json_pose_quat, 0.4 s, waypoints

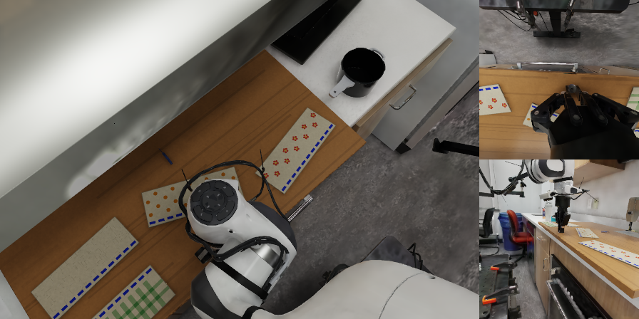R 454 68 58, 0 0 -100, -2 100 0, 20. Camera 325 141 907, 28 -26 -93, -68 -73 0
{"arm": {"position": [0.454, 0.068, 0.058], "rotation": [0.002, 0.010, -1.000, 0.002], "gripper": 0.020}}

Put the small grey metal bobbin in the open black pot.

{"arm": {"position": [0.453, 0.056, 0.104], "gripper": 0.000}}
